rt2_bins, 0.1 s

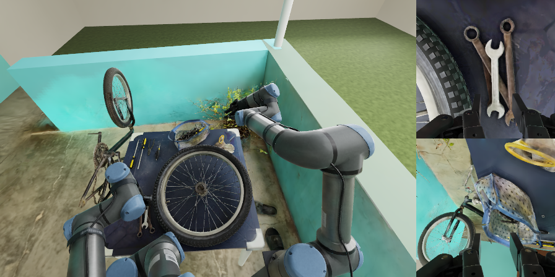R 761 -144 230, 28 67 -69, -96 18 -21, 34. L 281 311 113, 0 0 -100, -1 100 0, 36. Camera -88 15 969, 67 -4 -74, -7 -100 -2

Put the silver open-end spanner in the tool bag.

0 128 128 128 128 128 128 156 128 128 128 128 128 128 154
